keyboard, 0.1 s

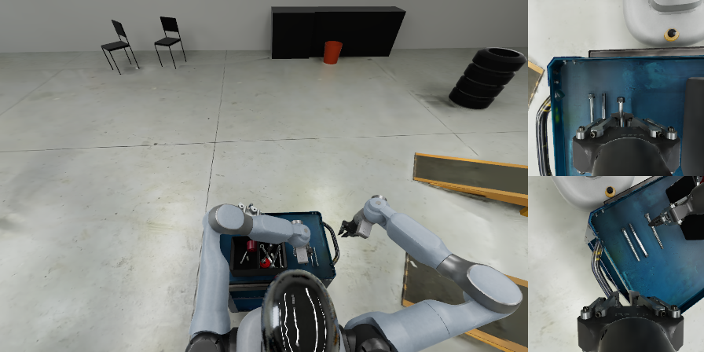R 375 992 505, -20 97 14, -86 -24 44, 17. L 207 1117 437, 24 97 5, -97 24 -3, 7. Camera 1158, 0 74 68, 100 1 0

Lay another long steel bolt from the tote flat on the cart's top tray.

L> f6 s1 x7
